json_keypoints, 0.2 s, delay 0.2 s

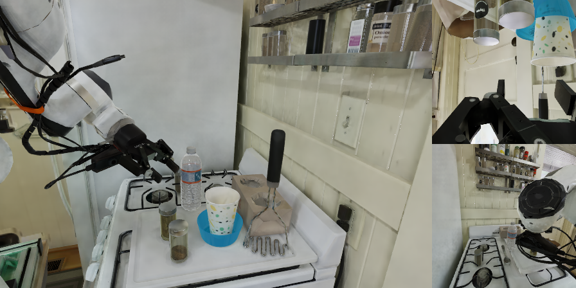R 420 13 241, 49 -73 -48, 84 54 3, 59. Camera 266 -540 513, 44 84 -32, 89 -45 3
{"arm": {"points": [361.6, 100.6, 298.2, 387.4, -8.4, 240.1, 453.3, 34.4, 242.2]}}

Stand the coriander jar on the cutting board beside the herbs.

{"arm": {"points": [403.6, 113.0, 430.6, 434.3, 7.5, 368.4, 497.0, 55.0, 368.4]}}
